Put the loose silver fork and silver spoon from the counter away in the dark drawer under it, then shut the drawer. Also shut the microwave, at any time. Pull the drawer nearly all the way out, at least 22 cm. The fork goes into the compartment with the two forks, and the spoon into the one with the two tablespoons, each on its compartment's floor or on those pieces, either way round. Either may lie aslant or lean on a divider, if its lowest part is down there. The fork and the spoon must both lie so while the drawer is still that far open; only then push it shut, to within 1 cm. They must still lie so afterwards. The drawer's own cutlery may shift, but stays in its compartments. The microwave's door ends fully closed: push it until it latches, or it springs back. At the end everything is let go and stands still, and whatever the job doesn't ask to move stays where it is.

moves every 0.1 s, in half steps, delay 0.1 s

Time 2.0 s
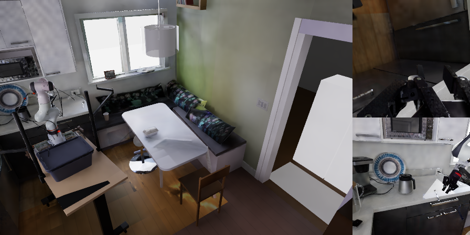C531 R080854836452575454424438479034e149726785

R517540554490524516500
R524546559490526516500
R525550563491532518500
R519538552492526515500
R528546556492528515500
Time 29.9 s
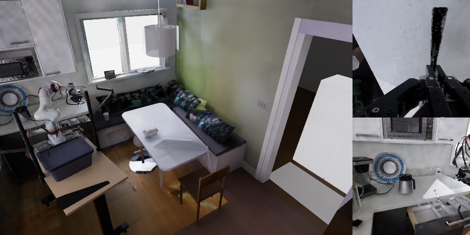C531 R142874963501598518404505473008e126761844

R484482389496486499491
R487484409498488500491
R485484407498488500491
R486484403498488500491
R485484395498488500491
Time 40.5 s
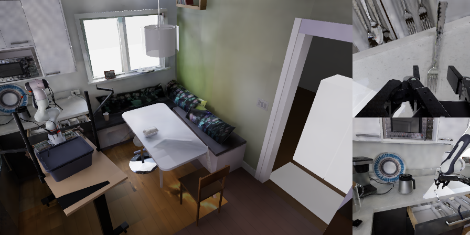C531 R077871884495598520402499480045e126730801

R472498505500506498500
R472496505500506498500
R476498504
R480498503
R487500504
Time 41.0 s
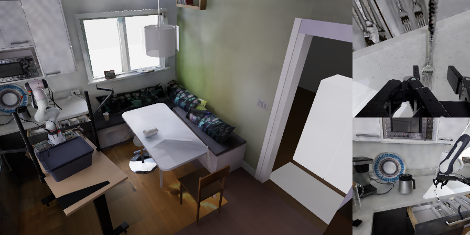C531 R074870884495598521402499482045e125730801

R490500504
R490500504
R490500504
R490500504
R494500503
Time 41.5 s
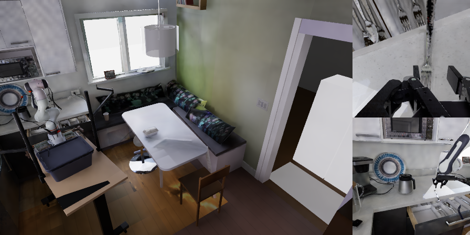C531 R073870884496598521402499483045e125730801

hold
hold
hold
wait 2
R499528506
R496558511
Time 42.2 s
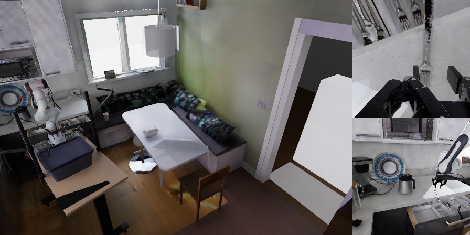C531 R072870884496598520402500483045e124731802

R494556513
R491572520502498502494
R488582526503498504494
R487564522
R491552520
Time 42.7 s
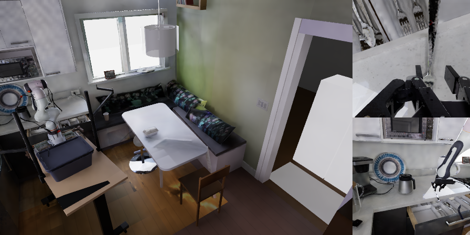C531 R072881885497598520402501482038e118735808

R491540520
R493524517503498504493
R494514515503498504493
R496506511
R497502509
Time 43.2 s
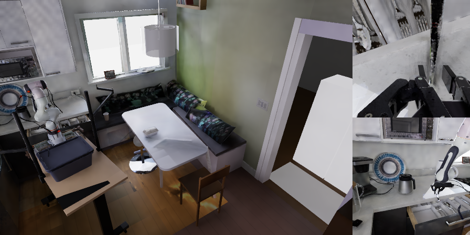C531 R071888887498598520402501482031e113739813

R497500507
R497500507
R499500504
hold
R502500500500498502468
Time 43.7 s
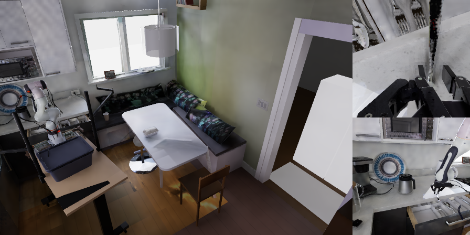C531 R070888888496598521402500482031e112739813

R504500497500498500468
R504500497500498500472
R501500496500500500482
R501500496498500500491
R501500496498500500492
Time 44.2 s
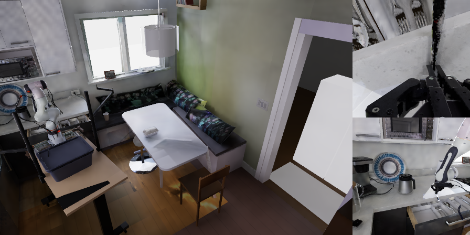C531 R071888889495598521402500481008e112740814

R501500496498500500492
R501500496
R501500496
R501500496
R501500496
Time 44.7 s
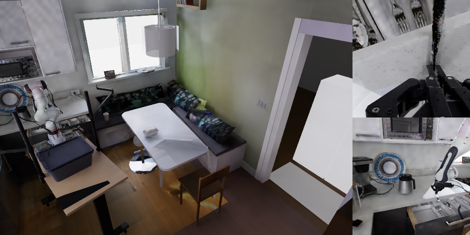C531 R071888889495598521402499481008e113739813

R503482495
R503464495
R513430490
R524398486
R522408488
R521428490
R517458495
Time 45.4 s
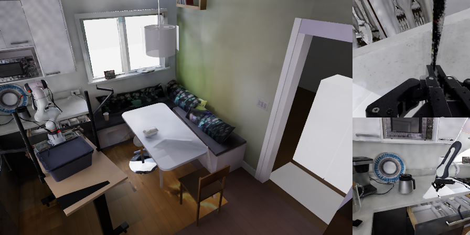C531 R071879887495598520402499481008e118735809

R514478500
R512488502
R511490506
R507488507
R505488505
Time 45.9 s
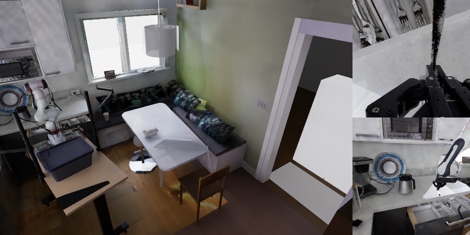C531 R073876886495598519402499481008e121733806

R500490502
R498494498
R495500497
R498502498
hold
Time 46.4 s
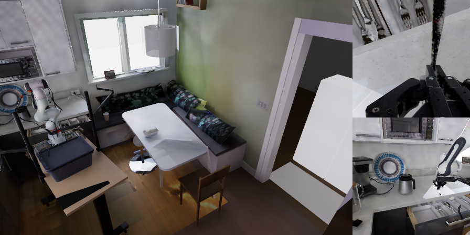C531 R074874887495598520402499480008e122732805

hold
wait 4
R516496477496496499492
R533488452489488496492
R547480431485482494492
R542474438487482496492
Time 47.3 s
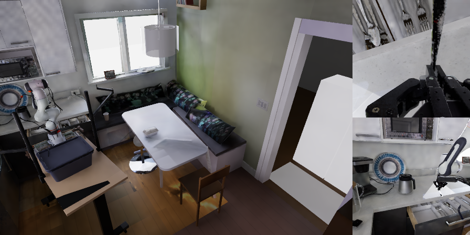C531 R076875884497598517402501479008e123732804

R543476432486480498492
R546482423484478499492
R551490415481474497492
R540490435486480498492
R540500435486478498492
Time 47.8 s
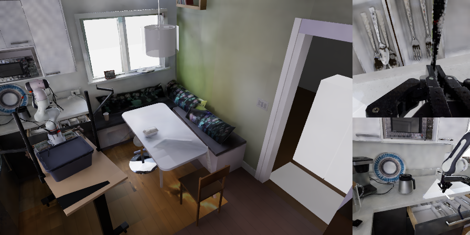C531 R085874871500600507406503467008e130728797

R542508432484476499492
R546516425481474497492
R537514439486480498492
R534524446486482500492
R532536446488482500492
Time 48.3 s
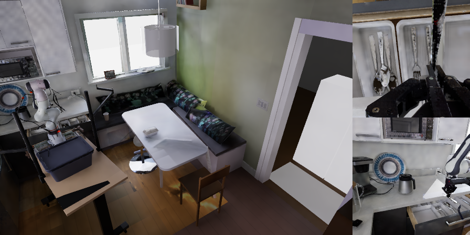C531 R094877859504600497410502455008e134727794

R532546448488482500492
R516562473485488496492
R498578502483492495492
R487570520485494496492
R476582538489496496492
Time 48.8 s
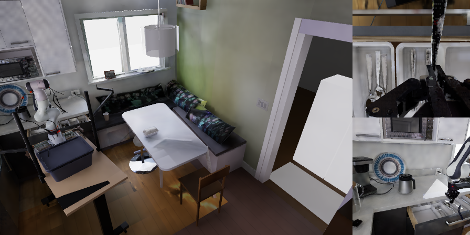C531 R099885850508599488414500449008e131728797

R469590548491496495492
R471578545493498497492
R464580555492498499492
R458580564492498499492
R461566559492498501492
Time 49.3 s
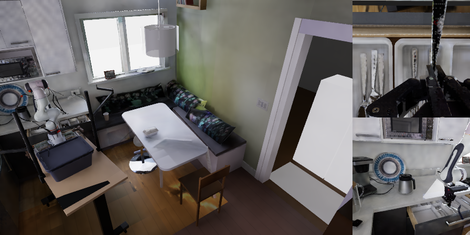C531 R096896855512598483414501449008e119735809

R456570564506498509492
R452574565519498517492e453556560
R460560551519498517492e463544545
R467572544528498520492
R466582542534498525492
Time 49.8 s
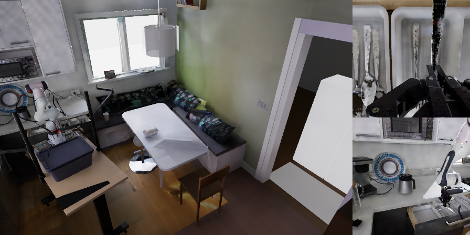C531 R090906866507599490414501449008e112744820

R473594535539498528492
R486604523541498526492
R498594512532500521492
R499582508523500516492
R495562507514498510492
